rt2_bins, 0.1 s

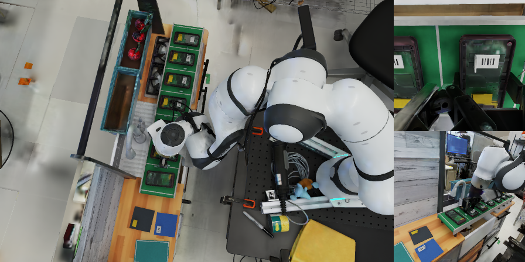R 621 9 76, 16 1 -99, -4 100 0, 59. Camera 455 201 1291, 5 -24 -97, -98 -19 0

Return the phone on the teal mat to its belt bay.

0 128 128 128 128 128 128 182
